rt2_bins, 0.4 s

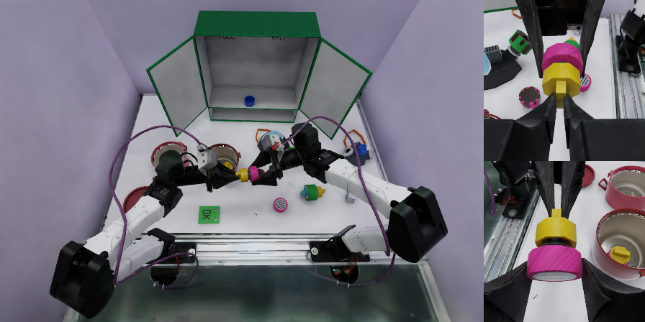R 207 1 202, -18 96 -20, 98 18 -6, 52. L 199 61 214, 15 -99 -5, -99 -16 6, 9. Camera -107 37 850, 49 0 -87, -1 -100 0

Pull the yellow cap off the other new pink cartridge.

0 129 123 128 128 128 128 222 126 135 129 128 129 127 255
